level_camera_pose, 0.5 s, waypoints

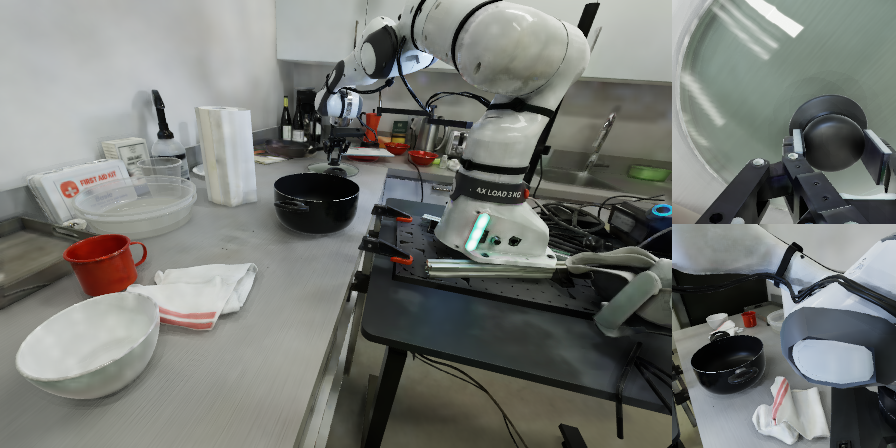R 13 302 1276, -7 98 16, -92 0 -40, 46. Camera 355, 3 45 89, 100 -7 0
R503576569493598516408500460046

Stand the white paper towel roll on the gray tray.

R503576569494599515409500460065
